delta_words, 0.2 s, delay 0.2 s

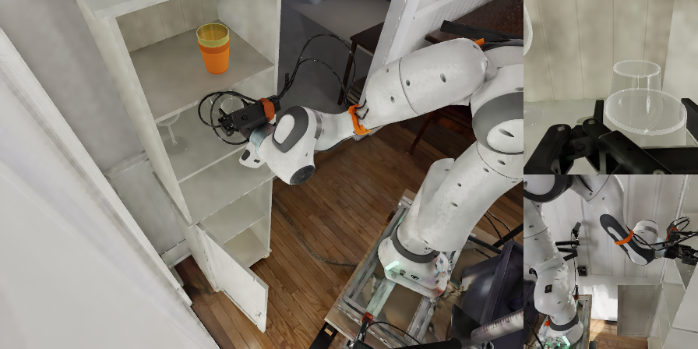R -89 657 724, -55 14 83, 83 1 55, 72. Camera 1385, 0 81 59, 100 0 0

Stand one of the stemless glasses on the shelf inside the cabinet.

R left 1 up 5 away 1 tipaway 0 close 40
